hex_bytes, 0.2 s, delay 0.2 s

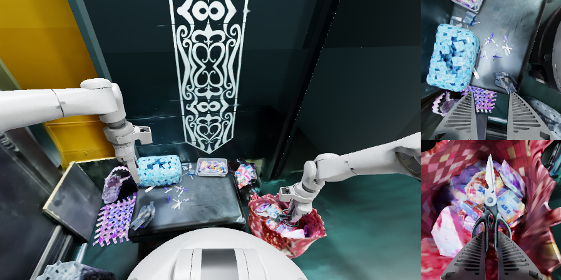R 393 804 411, 0 100 0, 13 0 99, 26. L -302 545 464, 0 100 0, 38 0 -93, 73. Base. Camera 971, 0 62 78, 100 0 0

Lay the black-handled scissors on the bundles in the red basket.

801805823800800800E6D80080080080080080065E800800800
